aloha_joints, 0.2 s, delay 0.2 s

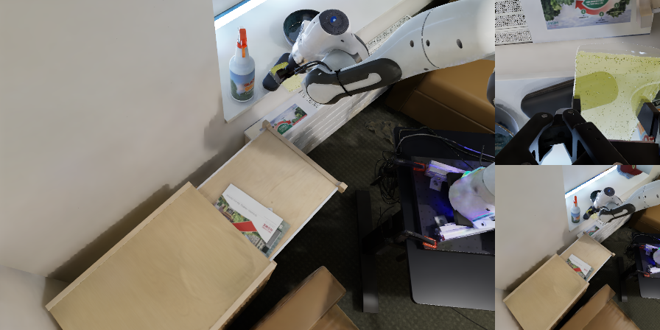R joints 4 31 -32 -116 14 162 15, 593 -341 177, 22 -30 -93, 79 61 -1, 59. Camera 666 414 1050, 3 -43 -90, -100 -9 1
[0.066, 0.544, -0.555, -2.029, 0.248, 2.820, 0.270, 0.66]

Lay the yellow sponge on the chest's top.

[0.125, 0.483, -0.526, -2.112, 0.227, 2.873, 0.246, 0.22]
